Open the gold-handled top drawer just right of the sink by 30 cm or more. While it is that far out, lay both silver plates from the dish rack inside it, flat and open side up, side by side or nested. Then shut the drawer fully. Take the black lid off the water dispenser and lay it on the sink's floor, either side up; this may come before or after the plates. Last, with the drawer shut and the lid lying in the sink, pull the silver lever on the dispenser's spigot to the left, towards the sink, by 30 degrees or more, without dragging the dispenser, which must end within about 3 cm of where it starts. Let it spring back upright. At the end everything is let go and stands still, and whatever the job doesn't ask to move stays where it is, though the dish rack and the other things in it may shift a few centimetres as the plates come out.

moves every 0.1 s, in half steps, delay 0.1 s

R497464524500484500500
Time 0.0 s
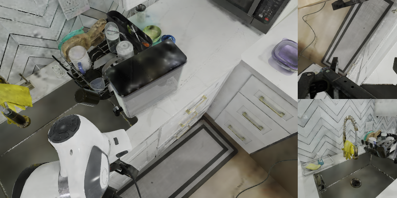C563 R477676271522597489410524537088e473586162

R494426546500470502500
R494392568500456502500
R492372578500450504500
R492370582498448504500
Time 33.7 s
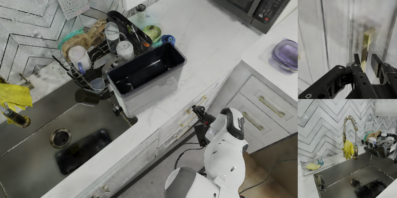C563 R562749364460550577467414538015e534635247

R501508508502500502485
R499506506500500502489
R499506506500500502489
R499506506500500502489
R499506506
R499506506
R499506506
R499506506
R511506493
R525506479
R544506457
R563506433
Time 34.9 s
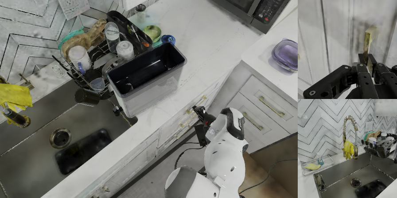C563 R562750364460549577467414538011e535636246

R579506415
R593506401
R600506392
R603506388499502494490
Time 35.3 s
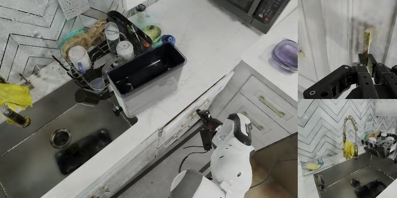C563 R569750356457547578470412536011e538636243

R584506410497504492490
R582506411497504492490
R582506411495504491490
R586506408495502491490
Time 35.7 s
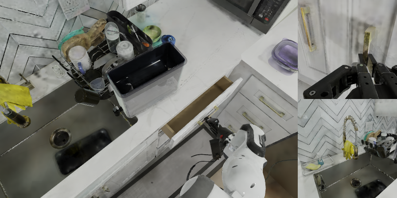C563 R577750347458546578470412536011e542635239

R572506424495502491490
R577506417495502491490
R582506411495502491490
R589506404495502491490
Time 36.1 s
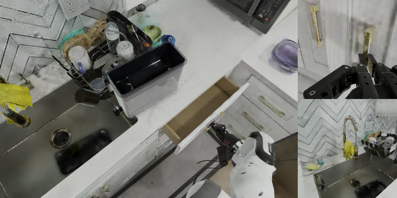C563 R584750338457546578470412536011e545635235

R574506421495502491490
R579506415497502492490
R581506413497502492490
R584506410497502494490
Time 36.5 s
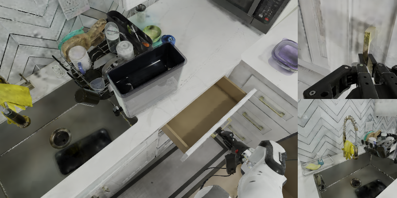C563 R592750329458546578470412536011e548635232

R570506426497502494490
R572506422497500494490
R574506421497500494490
R577506417
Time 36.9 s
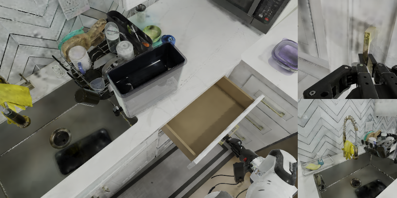C563 R600750319459548578469412537011e551635228

R565506432
R565506432
R560506437
R556506442
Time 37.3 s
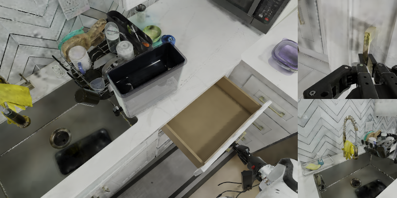C563 R607750311460548578469413537011e553636224

R551506448
R546506453
R541506459
R537506464
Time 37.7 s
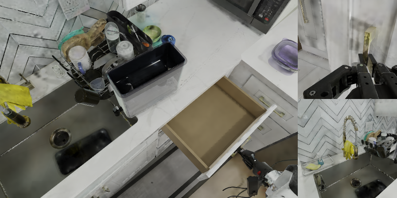C563 R611750307460548578469413537011e555637222

R534506468
R532506470
R532506470
R534506468
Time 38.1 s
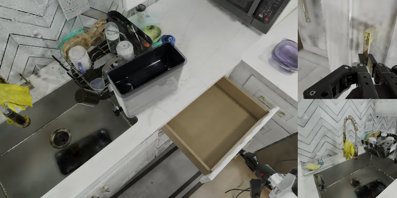C563 R614750304460548578469413537011e556638221

R532506470
R530506473
R525506477
R523506481498500498524
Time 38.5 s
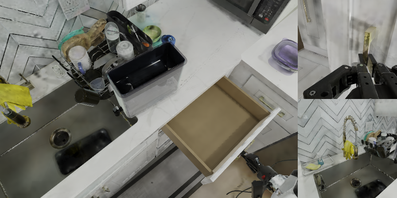C563 R615750303460548578469413537011e556639220

R522506483498500498524
R520506482498500498524
R508504487498498500515
R495502493498498502506
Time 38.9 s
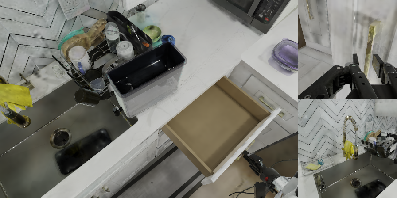C563 R619750301461549578467413538032e557640220

R488500499
R488496502
R490496503
R490494503
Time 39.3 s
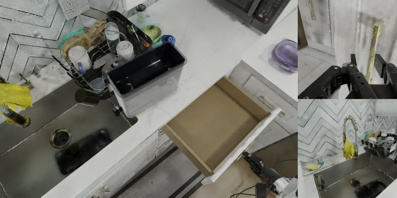C563 R619751300461549578467414539035e557641219

R492494503
R494496501
R496496500
R498496498
